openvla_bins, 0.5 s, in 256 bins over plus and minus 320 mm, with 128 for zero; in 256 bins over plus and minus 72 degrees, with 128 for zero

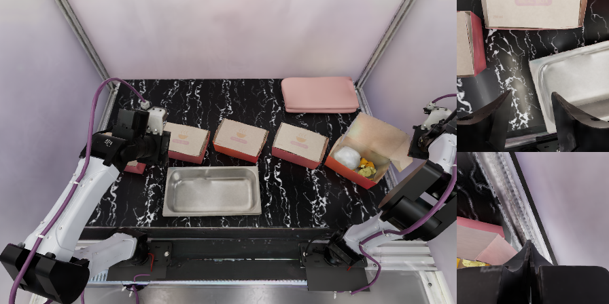R 608 3 818, 33 -5 94, 92 22 -31, 0. L -215 11 764, 15 -8 99, 97 20 -13, 49. Camera 853, -1 -51 -86

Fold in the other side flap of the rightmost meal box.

119 132 126 134 134 163 0 128 128 128 128 128 128 145
